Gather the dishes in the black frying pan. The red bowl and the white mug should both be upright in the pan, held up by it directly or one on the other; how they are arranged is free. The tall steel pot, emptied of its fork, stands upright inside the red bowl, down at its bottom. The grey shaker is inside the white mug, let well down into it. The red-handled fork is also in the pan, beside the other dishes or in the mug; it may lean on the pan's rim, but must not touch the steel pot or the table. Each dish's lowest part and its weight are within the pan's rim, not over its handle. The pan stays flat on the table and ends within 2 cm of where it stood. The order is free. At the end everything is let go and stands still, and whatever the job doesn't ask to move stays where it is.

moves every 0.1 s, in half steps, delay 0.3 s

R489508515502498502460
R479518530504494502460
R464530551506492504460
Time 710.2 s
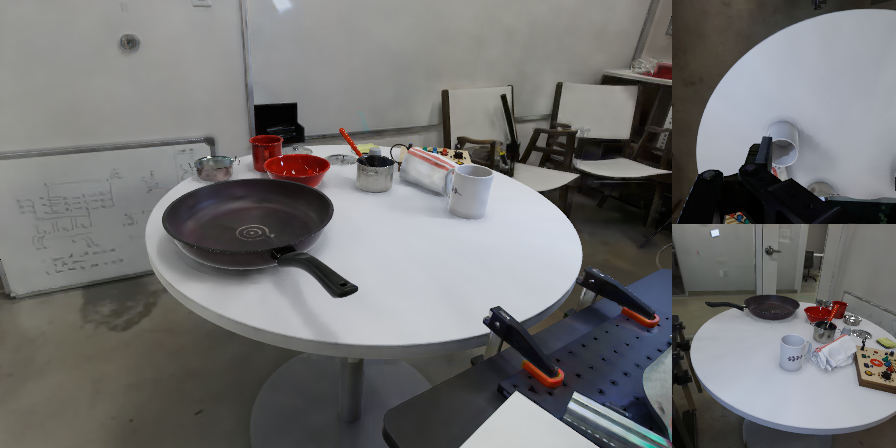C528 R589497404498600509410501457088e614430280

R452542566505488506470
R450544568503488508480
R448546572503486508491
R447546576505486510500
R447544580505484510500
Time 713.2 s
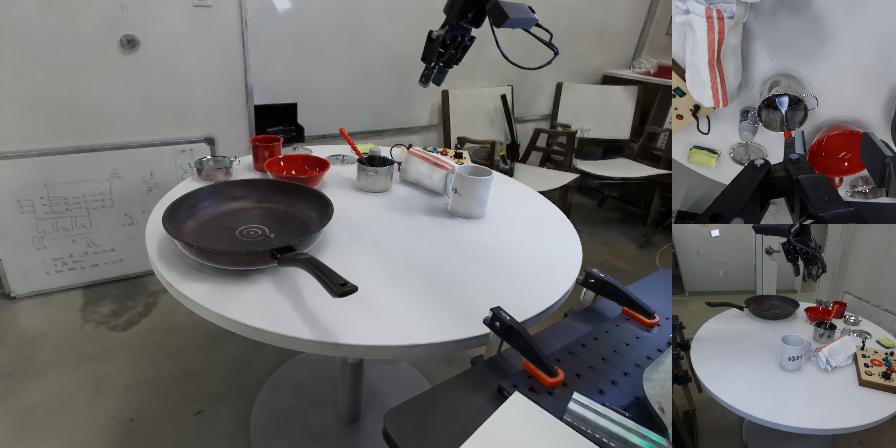C528 R546533463472593523430496428045e586424344

R461538579510488505500
R459538581510488505500
R452540588509486507500
R462534575507490507500
R462536575507490507500
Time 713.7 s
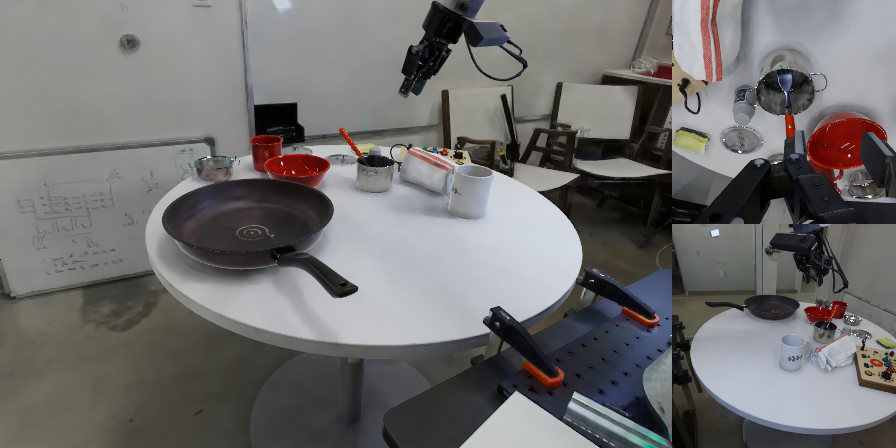C528 R538540475468591524436498424045e577431355

R464534571507490507500
R464530569507490507500
R467528563507490507500
R471524554505492506500
R476520546505492506500
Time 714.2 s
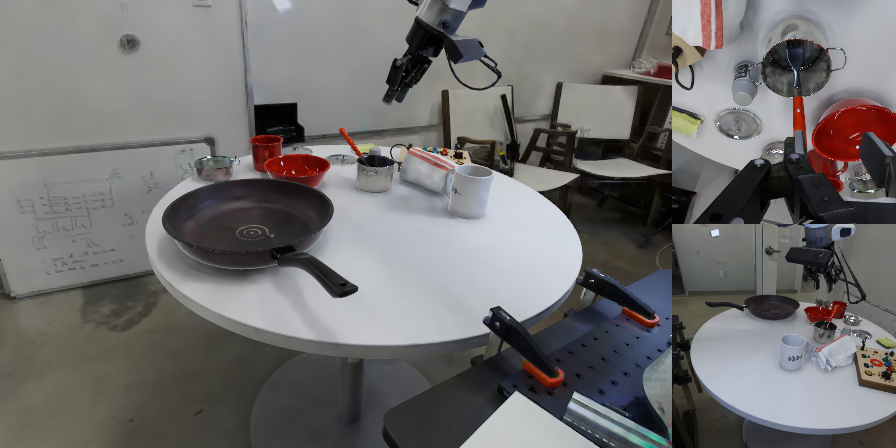C528 R531546485464590526440499420045e573438364

R479516540503494506500
R481512537503494506500
R483510533503494506500
R484510529503494506500
R486510527501494506500
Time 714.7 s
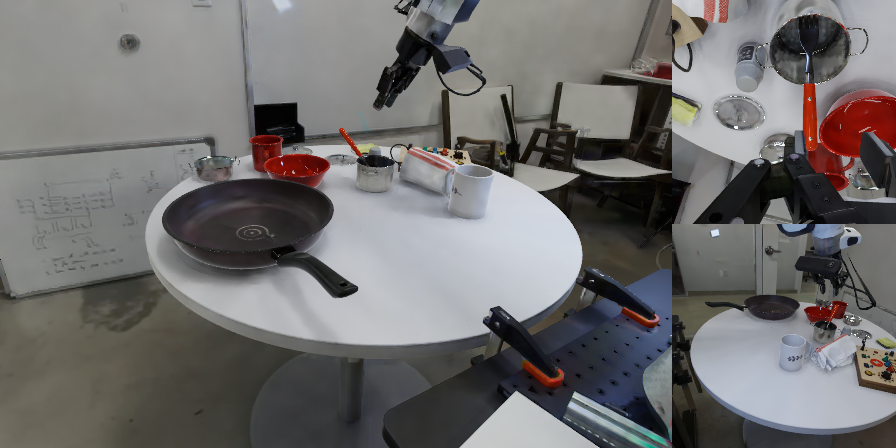C528 R527550492462588527443500418045e571444370

R486510525501494506500
R488508521501496506500
R491506515500496504500
R493504511
R493502509
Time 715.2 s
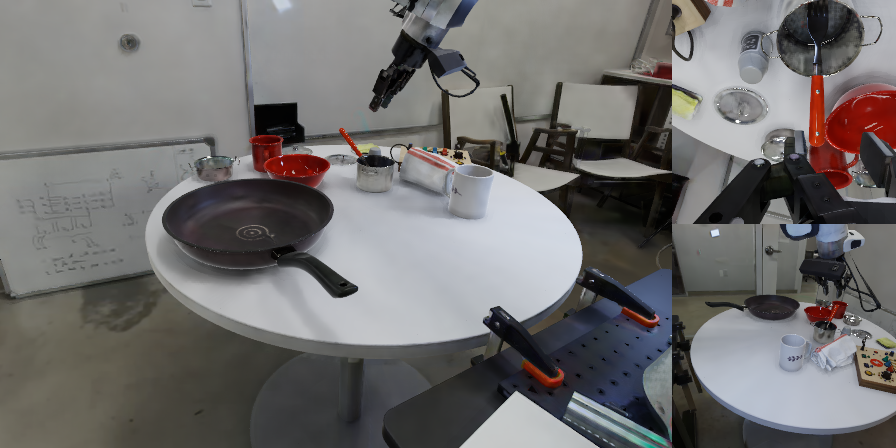C528 R525552495460588528444501417045e570446373

R495502508
R496504506
R498504506
R498504504
hold
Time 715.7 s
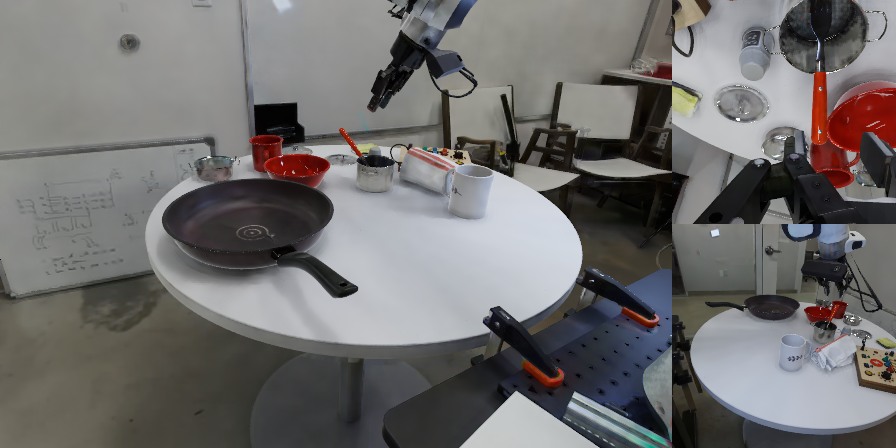C528 R524552496460587527445501417045e570447374

hold
hold
hold
hold
hold
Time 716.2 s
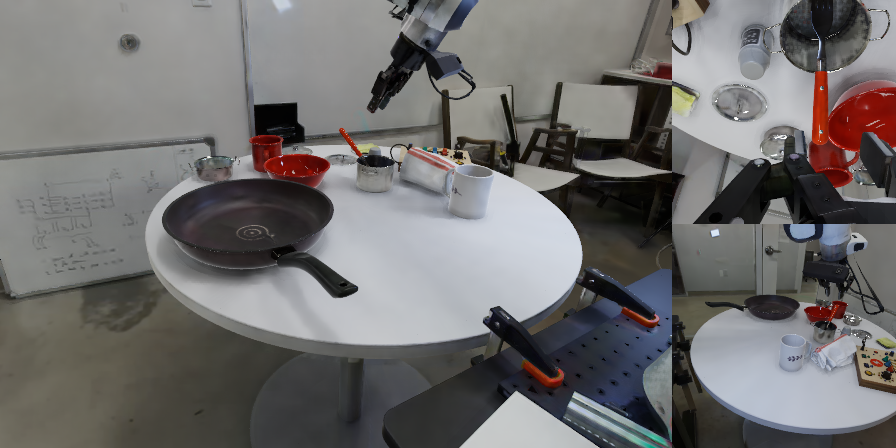C528 R524553497459587527446500416045e570449375

hold
R494514501
R485528507500502500500
R473554514502504500500
R464574523502506500500
R470566526504506498500
R469572532504506498491
R469566534504508498491
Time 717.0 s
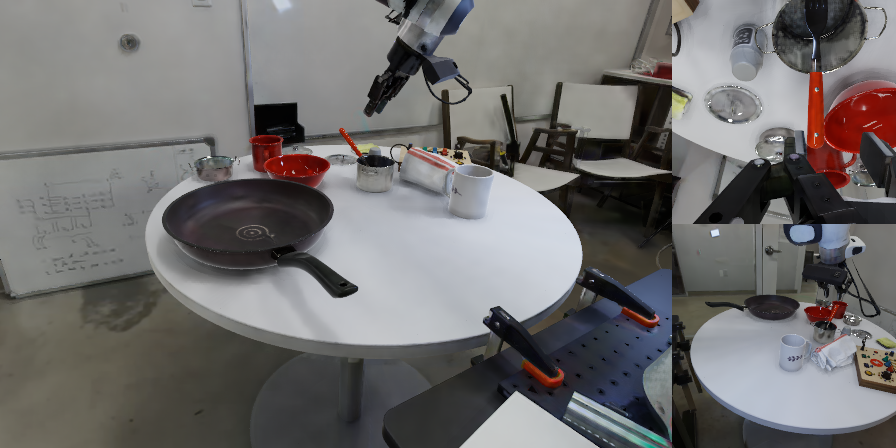C528 R521556497458587526446498416045e569450376

R471558534504508498492
R473552532504508498500
R476546528504508498500
R478538526504508500500
R482532523504508500500
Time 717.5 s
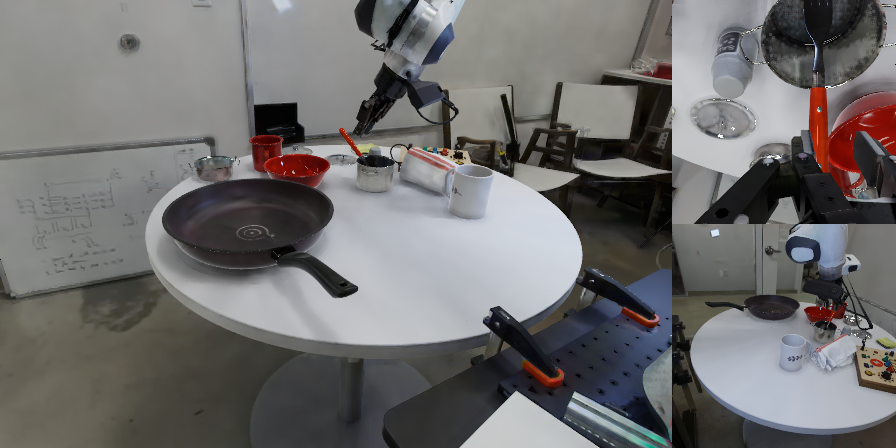C528 R516569499458587526445498416036e566459381

R484526521502508500500
R490518519502508498500
R491514517502506498500
R491514515502506498500
R491516513502506498500
